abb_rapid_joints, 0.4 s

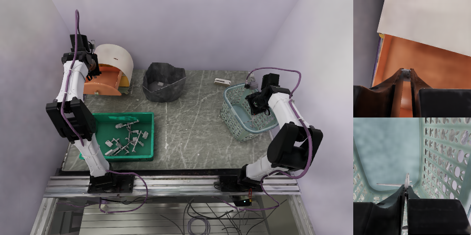R joints -13 90 72 -47 -2 -32, 335 -398 139, 41 -7 -91, 29 -94 20, 5. L joints 11 114 113 -45 -7 3, 504 422 226, 65 24 -72, 22 -97 -12, 13. Camera -125 37 852, 51 -4 -86, -1 -100 4
T_ROB_R: MoveAbsJ [-12.8,90.1,71.5,-46.8,-1.5,-32.0], vmax, fine, tool0;
T_ROB_R: g_MoveTo 5.4;
T_ROB_L: MoveAbsJ [11.0,114.5,113.3,-45.3,-7.1,3.4], vmax, fine, tool0;
T_ROB_L: g_MoveTo 12.8;

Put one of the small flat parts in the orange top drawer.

T_ROB_R: MoveAbsJ [-12.9,90.5,66.7,-40.6,-1.7,-33.0], vmax, fine, tool0;
T_ROB_R: g_MoveTo 0.0;
T_ROB_L: MoveAbsJ [11.0,116.0,112.1,-42.8,-6.9,3.5], vmax, fine, tool0;
T_ROB_L: g_MoveTo 0.0;
